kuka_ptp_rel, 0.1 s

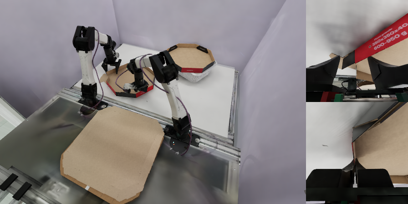R joints 61 123 93 -61 1 -89, 224 29 18, -1 -2 -100, 49 87 -2, 1. L joints 12 112 78 -55 1 -4, 319 367 18, 1 -2 -100, 28 -96 2, 82. Camera -439 -318 735, 61 26 -74, 40 -92 0

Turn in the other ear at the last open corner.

R: GRIP(0.0)
L: PTP_REL {A1 -1.43, A2 -0.85, A3 -0.92, A4 0.31, A5 -0.06, A6 -1.45}
L: GRIP(81.7)
